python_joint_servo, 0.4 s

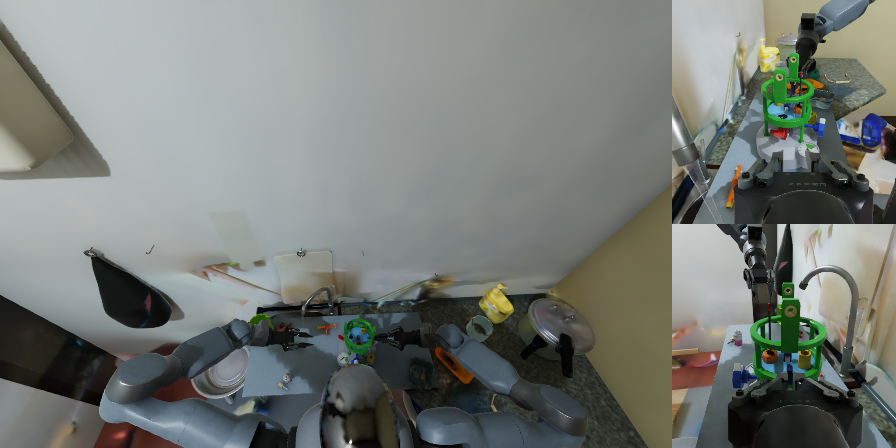R joints -30 10 -29 106 55 13 -46, 367 -147 187, 18 91 -38, 98 -19 0, 8. L joints 105 29 -40 -110 -72 -23 41, 360 127 221, 5 -87 -50, -100 -6 1, 29. Camera -41 38 1313, 70 -3 -72, -5 -100 -1
right.servo_j([-0.532, 0.167, -0.510, 1.848, 0.952, 0.221, -0.796])
right.gripper.move(0.008)
left.servo_j([1.839, 0.499, -0.694, -1.913, -1.259, -0.394, 0.715])
left.gripper.move(0.029)

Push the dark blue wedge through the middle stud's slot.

right.servo_j([-0.529, 0.199, -0.513, 1.860, 0.930, 0.196, -0.766])
right.gripper.move(0.000)
left.gripper.move(0.030)
